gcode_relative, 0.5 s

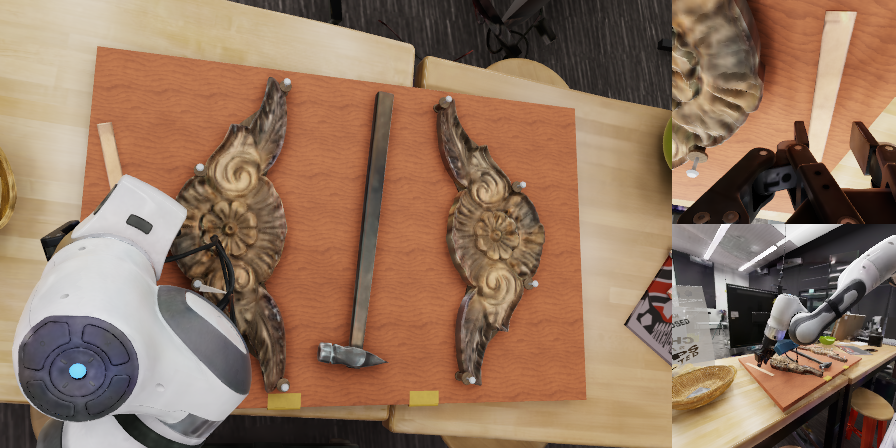R 547 297 74, 41 8 -91, -19 98 -1, 38. Camera 449 193 732, 12 -24 -96, -5 -97 24

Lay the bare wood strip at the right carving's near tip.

G91 G1 X-0.2 Y0.0 Z-0.5 A0.0 B0.0 C0.0 S37.6
